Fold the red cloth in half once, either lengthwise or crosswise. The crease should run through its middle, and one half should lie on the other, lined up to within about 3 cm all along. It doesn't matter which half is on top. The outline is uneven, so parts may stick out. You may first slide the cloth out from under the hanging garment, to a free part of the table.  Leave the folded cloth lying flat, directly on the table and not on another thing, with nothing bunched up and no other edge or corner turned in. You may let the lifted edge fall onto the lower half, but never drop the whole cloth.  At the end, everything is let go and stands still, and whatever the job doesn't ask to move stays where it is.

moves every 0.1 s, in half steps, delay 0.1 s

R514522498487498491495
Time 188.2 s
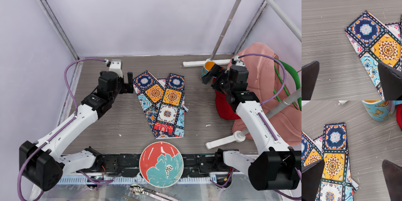C561 R573667376492554584589542482092 L468659369511546588599500488092

R527544498475494485495
R537564497464492477492
R548564498461490474495
R547558496460488472492
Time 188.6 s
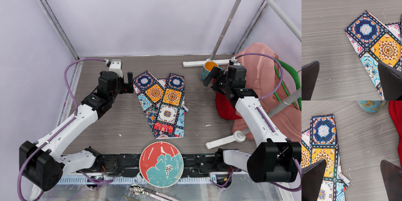C561 R577677375495568573592532477084 L468659369511546588599500488092

R549554496462488470495
R549556496460486470492
R552560493459488468495
R556560492459490466491
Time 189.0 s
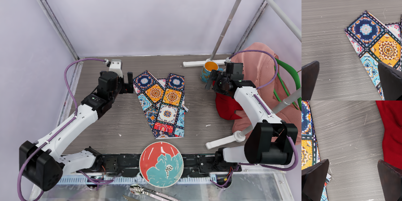C561 R583689374499582557596517478075 L468659369511546588599500488092

R560560490459490466494
R558554491461490468492
R556546492464492471495
R550536491469492474500
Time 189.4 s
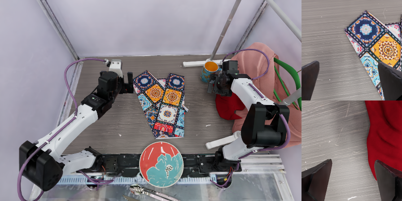C561 R589700372507592540598501481066 L468659369511546588599500488092

R538516493480494481500
R534510494484496482495
R532508495487498483495
R531510499487498485500
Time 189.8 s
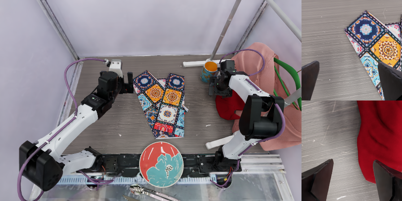C561 R592704371512594532599492485061 L468659369511546588599500488092

R530512497485498486500
R529510498488498487500
R529506498488498487500
R529506498488498487500
